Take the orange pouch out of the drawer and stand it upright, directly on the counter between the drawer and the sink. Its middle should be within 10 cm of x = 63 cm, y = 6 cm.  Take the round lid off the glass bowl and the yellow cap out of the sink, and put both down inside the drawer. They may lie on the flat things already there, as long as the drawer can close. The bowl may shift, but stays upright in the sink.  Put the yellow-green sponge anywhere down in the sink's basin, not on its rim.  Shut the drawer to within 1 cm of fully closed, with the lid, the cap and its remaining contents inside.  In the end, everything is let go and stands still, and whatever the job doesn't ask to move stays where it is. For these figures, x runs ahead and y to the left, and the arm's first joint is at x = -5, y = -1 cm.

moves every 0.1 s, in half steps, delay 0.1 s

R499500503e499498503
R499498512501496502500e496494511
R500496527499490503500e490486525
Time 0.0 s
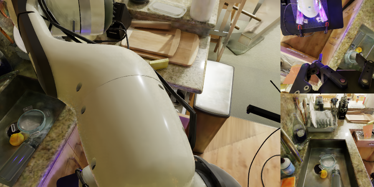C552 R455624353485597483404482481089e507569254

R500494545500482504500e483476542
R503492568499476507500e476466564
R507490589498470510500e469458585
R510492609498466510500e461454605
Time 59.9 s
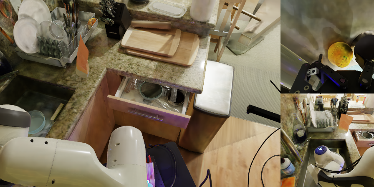C552 R338750364503600500467501594088e414620300

R492504502499496507500
hold
hold
hold
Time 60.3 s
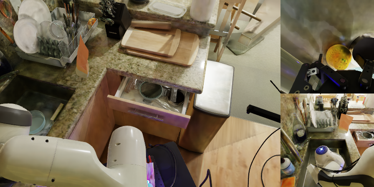C552 R337751364500600500466500594088e414620301

R503496496
R502496495
R503496496
R503496496
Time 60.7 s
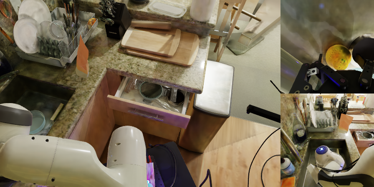C552 R336751364500600500465500594088e414620302

R503496496
R503496496
R504496498
R505498497
R505498497
R504500498
hold
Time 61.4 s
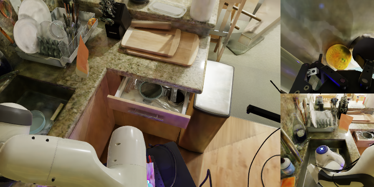C552 R337750364500600500465500594088e414619302

hold
hold
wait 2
R501500502500500500460
R501500502500500500460
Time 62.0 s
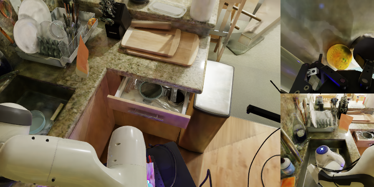C552 R337750364500600500465500594087e414619301

R500500500500500500460
R500498500500500500460
R498498501500500500460
R500500500500500500460
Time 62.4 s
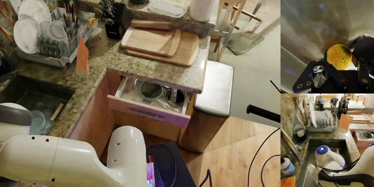C552 R337750364500600500465500594066e414619301

R500500500502500499460
R500500500
R501500502
R501500502
hold
R502452504
R502402504
R520364508499498498490
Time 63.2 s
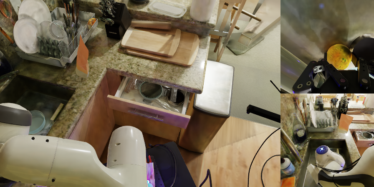C552 R336748364499600501465499594066e414617301

R543342510496494497490
R577348515496488496490
R605360521495482494490
R622372524495478494490
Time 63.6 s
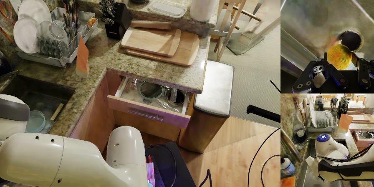C552 R339727368498600502462497593066e419604299

R627378521495476494490
R621402518496478496490
R612422513496480496490
R605440512496480496490
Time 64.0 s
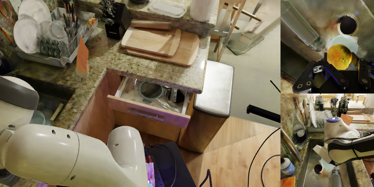C552 R355711375499600502453498588066e429589299

R575462507498486496490
R572474513499486498490
R575484520501486497490
R582488530502484499490
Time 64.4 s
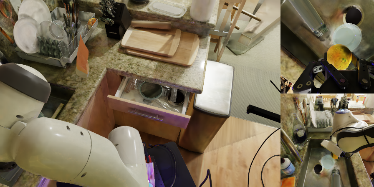C552 R367706376499600499447500585066e436581300

R590488536502484499490
R591488539502482499490
R590488540502482499490
R590488542501482502490
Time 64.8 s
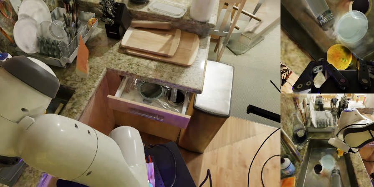C552 R380707381501600499441501581066e441577301

R590488542501484502490
R589488543501484502490
R589486543503484501490
R587486544503484501490
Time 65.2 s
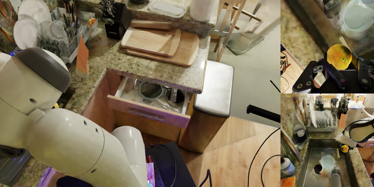C552 R394707386501600499435501576066e446574304

R586486542503484501490
R587486544501482502490
R588488545501482502490
R586486546501484502490
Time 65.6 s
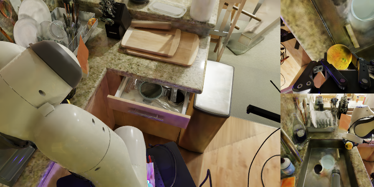C552 R408708391501600499430501571066e450571307

R587486548503484501490
R587486548503484501490
R587488548503484501490
R588488550503484501490
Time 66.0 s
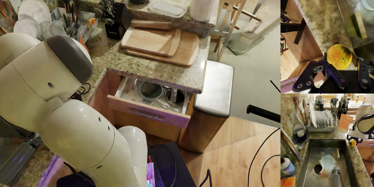C552 R421708396500600499425501566066e454570311

R590488551503482501490
R588488550503482501490
R589488552503482501490
R589488552504484500490
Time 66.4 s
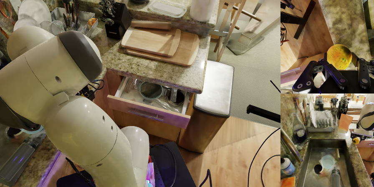C552 R434709401500600498420501560066e458569314

R589486552504484500490
R590488551504484500490
R591488552503484501490
R591488552503484501490
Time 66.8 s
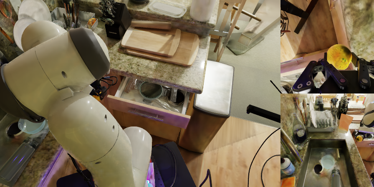C552 R448709406500600499416501554066e461568318

R591488555503484501490
R591490555503484501490
R586492555503484501490
R583492559503484501490
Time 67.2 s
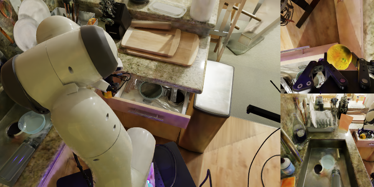C552 R462709411500600499412501547066e464568321

R582494561503486501490
R582496564502486499490
R584504565501484497490
R586512564501484497490
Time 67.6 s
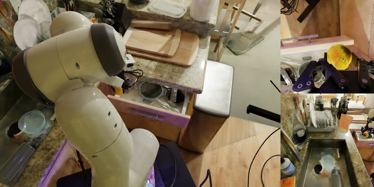C552 R475708416499600500408499540066e468569325

R584516561499484498490
R574538557499486498490
R565558554499488498490
R555570551498492496490
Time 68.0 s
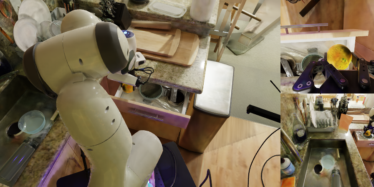C552 R487711421498600501406498533066e468572331

R539588546498494496490
R526598543500496496490
R515604539
R512578537
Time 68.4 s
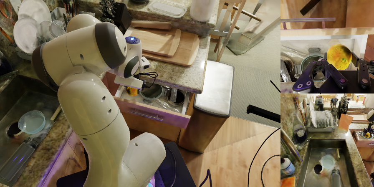C552 R492722422498600499405498531066e467578339

R509570536
R507560537
R507556537
R508554534
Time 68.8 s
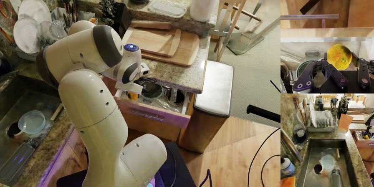C552 R492732423499600498405500530066e464585346

R509548531
R507538532
R507532532
R505528531
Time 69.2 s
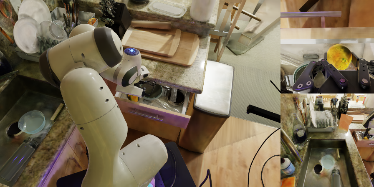C552 R493737423500600498405500530066e464588349

R505528531
R505530529
R505532529
R507528528
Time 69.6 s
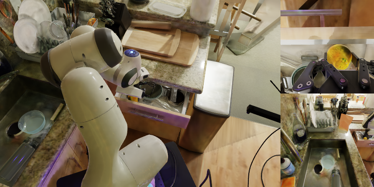C552 R493740423500600498405500530066e463590350

R506522530502500499516
R506516530503500501516
R505514529504500500516
R505512527503500501510
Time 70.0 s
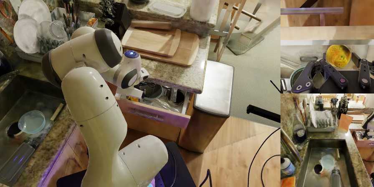C552 R493741423500600498405500530076e463591351

R505512527
R505512522
R504510516
R502506508
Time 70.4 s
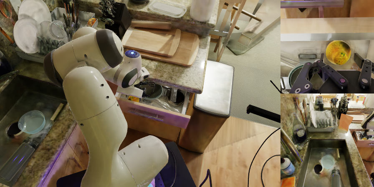C552 R493742426500600500405500530082e464593352

hold
hold
R496496497
R498496496
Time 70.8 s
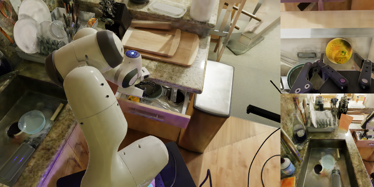C552 R494743427500600500405500530082e464594353

R497496495
R497496495
R497496495
R497496495
R497496495
R497496495
R497496495
R498496496
R498496496
R498496496
R498496496
R501498497
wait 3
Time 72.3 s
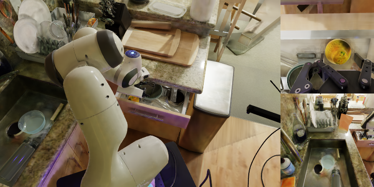C552 R493743427499600499405500530082e464593353

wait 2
R503456501
R503412501
R501372497
R498348492
R508372462502502504500
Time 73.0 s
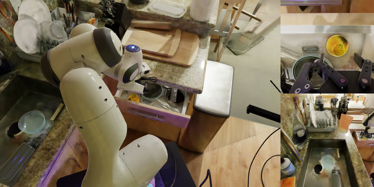C552 R494732428500600500404500529082e464588348

R519404436503504505500
R527442424503504505500
R535470413505502506500
R539484413507498505500
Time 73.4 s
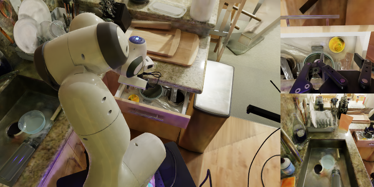C552 R496718421496600501405495531082e469576338

R538492420510496506500
R540492424513498507500
R543490425513498509500
R542488432513500509500
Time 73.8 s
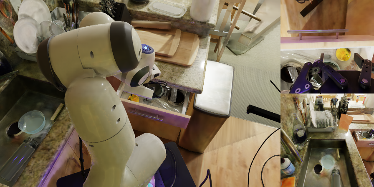C552 R502718408492600503405491530082e476570331

R541488430513500509500
R543486429516500510500
R539488435515498508500
R541496435516498510500
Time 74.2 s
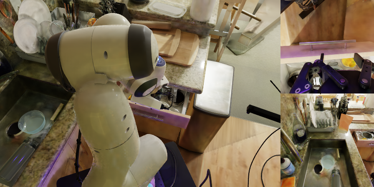C552 R508719396486599507406485529082e484566326

R542504436516498510500
R541510444515500508500
R537534459510500497500
R532552475504500489500
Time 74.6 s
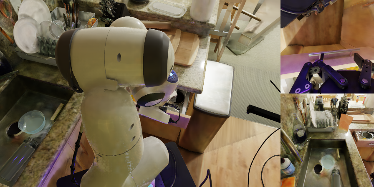C552 R512720384479597512407476528082e489564323

R527566487497500481500
R529560495493498481500
R530562503492498479500
R533556512494498483500
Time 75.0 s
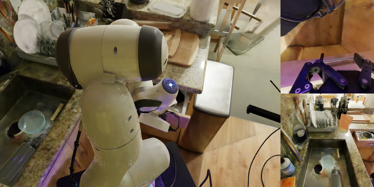C552 R512727380480597513407477528082e487566327

R533552517496500484500
R533548517496500484500
R531544518497500486500
R530538516495500487500
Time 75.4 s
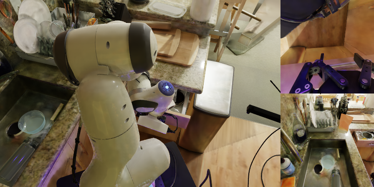C552 R512732379483598511406481529082e483570334

R530536516495500487500
R529534517498500487500
R526534516498500487500
R528530515498500487500
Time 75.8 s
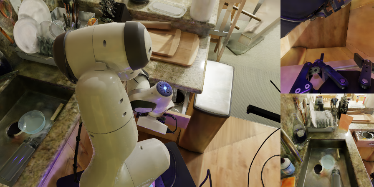C552 R513736380485598510406483529082e480573338

R527524513497500490500
R527518513499500489500
R525514514500500491500
R525510514500500491500
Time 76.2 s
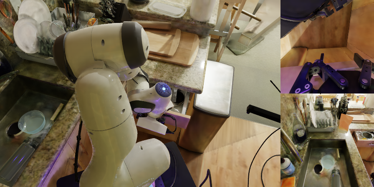C552 R513738380486599509405484529082e479575341

R525510514500500491500
R522510512499500494500
R514508506
R508506503
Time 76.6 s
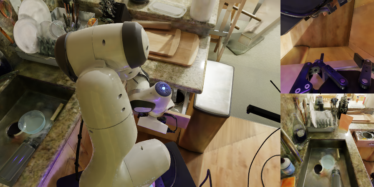C552 R515739381489599510405487529082e479576342

hold
hold
R497496499
R497496499
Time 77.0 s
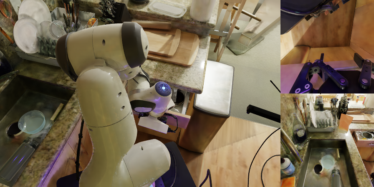C552 R516740381490599509405488529082e479577344

R497496499
R497496499
R497496499
R497496499
R497496499
R497496499
R502496517502500499500
R509496536504500498500
R517498561512500496500
R526500579518500495500
R533506588524502495500
R540508605529500492500
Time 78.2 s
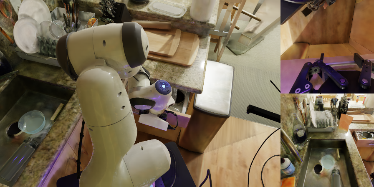C552 R517739387491599514405487528082e479578344

R543510617530500489500
R543510622530500489500
R544512623533500490500
R544512623535500489500
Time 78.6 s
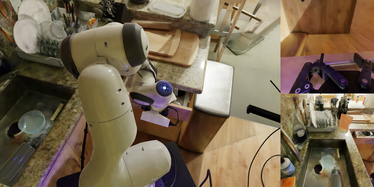C552 R521739400494596527404487526082e480581348

R544512623538498490500
R544512623538498492500
R543510622540498491500
R542508615538498490500
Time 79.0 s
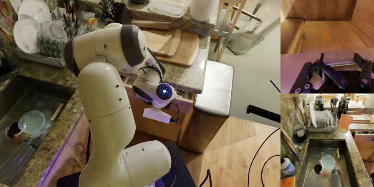C552 R525740413497590543404486524082e479586352

R536506598530498489500
R532506585524498490500
R528504573519498493500
R524502566517498494500
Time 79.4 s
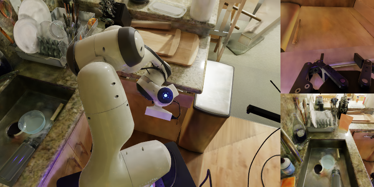C552 R529740424500584555404485522082e478591356

R523502560513498494500
R522500556511498495500
R520498553509498496500
R519498551509500496500
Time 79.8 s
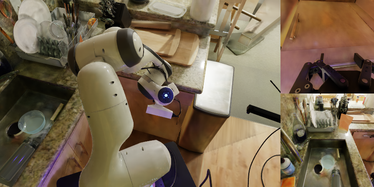C552 R530741428500582557403486521082e477594358

R518498549508500498500
R518498549508500498500
R515498544506500499500
R514498538
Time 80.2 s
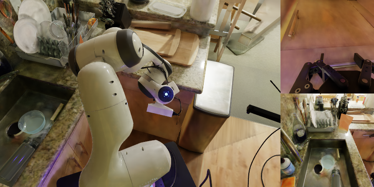C552 R531741431501581558403487520082e477595359

R513498534
R511498530
R512498528
R512498528
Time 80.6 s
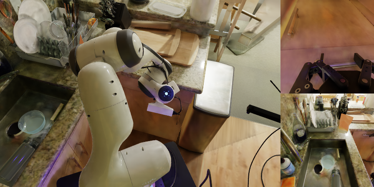C552 R532741432501581559403487520082e477596359

R511498526
R508498521
R505498511
R504498503
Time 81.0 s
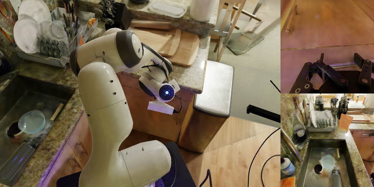C552 R533741435501580560403486520082e477597360

hold
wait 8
R496500488
R493502477
R485500452
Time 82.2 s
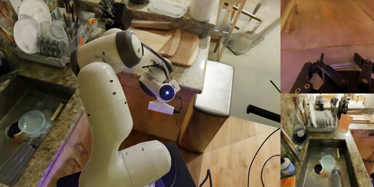C552 R533741436501580560403486520082e476598360

R477498431
R472500431
R464462424
R460422421
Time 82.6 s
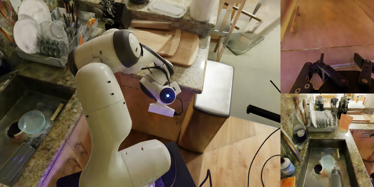C552 R534740432502579561403486521082e475596359

R462426434
R464446442
R468478449496496500500
R475500454493494499500
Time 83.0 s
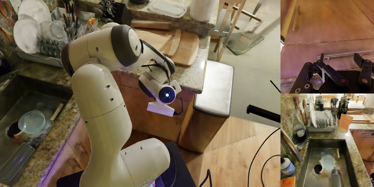C552 R532730428502578563404485522082e475587353

R478512457492494497500
R481512467492496497500
R484508481495498498500
R488502495
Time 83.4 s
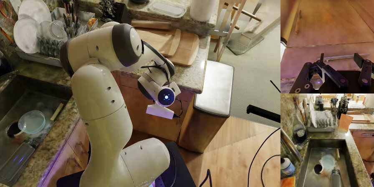C552 R530730423502579561403486520082e476585350

R495498503
R502498504
R504498504
R505500502
